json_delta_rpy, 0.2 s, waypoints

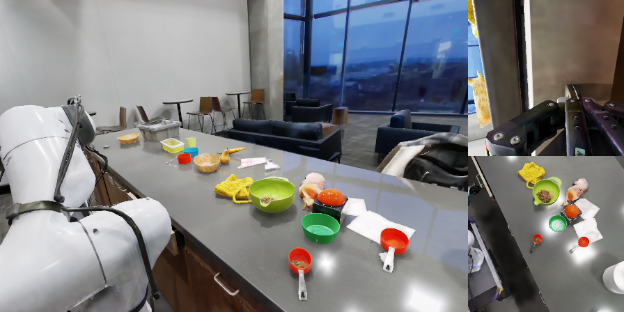R 274 497 -84, 94 -1 -35, -35 3 -94, 0. Camera -22 -364 526, 64 69 -33, 72 -70 -7

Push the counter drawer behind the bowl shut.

{"arm": {"position": {"x": 33.0, "y": -7.5, "z": -13.7}, "rotation": {"roll": -1.8, "pitch": 1.7, "yaw": -0.5}}}
